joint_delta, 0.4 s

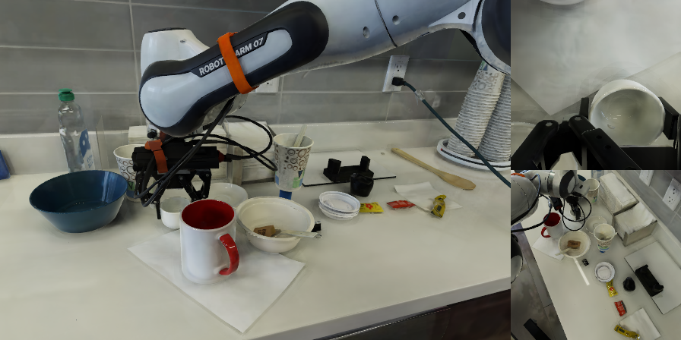R joints 14 56 8 -65 -9 121 51, 729 246 30, 0 0 -100, 46 89 0, 64. Camera 219 495 407, 67 -60 -44, -64 -76 7

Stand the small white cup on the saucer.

R498466505503506461496460
